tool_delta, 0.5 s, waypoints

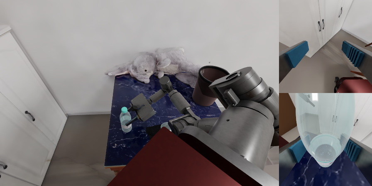R -73 657 429, -81 45 -39, -43 0 90, 62. L -601 716 -5, -53 66 53, 70 -1 72, 74. Base. Head -46 46. Camera 784, 1 72 70, 100 -1 0

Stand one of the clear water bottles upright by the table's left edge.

R493500504499500500494 L500500500 E500500
